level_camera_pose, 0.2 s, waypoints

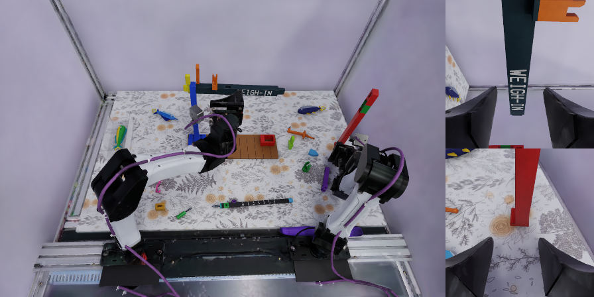R 500 836 577, 28 19 94, 96 -2 -28, 53. L 59 587 599, 0 0 100, 2 -100 0, 53. Camera 899, 2 82 57, 100 -2 0
R625709394528519594596498472053 L515647400500500600502400500053

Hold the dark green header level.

R627710397530519594595500470053 L515647400500500600501400500054
